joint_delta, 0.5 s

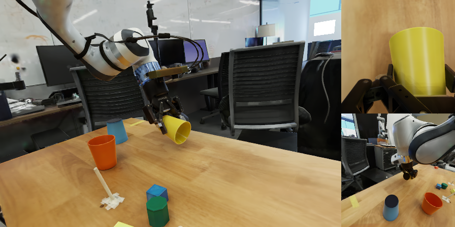R joints 12 43 -1 -89 -31 125 -64, 686 37 68, 2 -44 -90, -100 -7 1, 69. Camera 299 -441 291, 60 75 -27, 75 -65 -12

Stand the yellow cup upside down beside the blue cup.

R274439712392786596184459
